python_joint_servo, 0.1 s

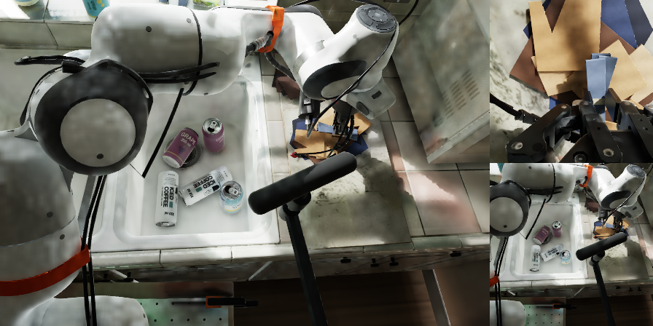R joints 4 44 -65 -95 39 121 31, 455 -530 55, -2 -18 -98, 98 -19 1, 21. Camera 29 -212 740, 42 -11 -90, -1 -99 11
arm.servo_j([0.071, 0.769, -1.141, -1.654, 0.682, 2.109, 0.535])
arm.gripper.move(0.021)

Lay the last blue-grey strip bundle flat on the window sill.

arm.servo_j([0.157, 0.713, -1.154, -1.627, 0.611, 2.028, 0.483])
arm.gripper.move(0.000)
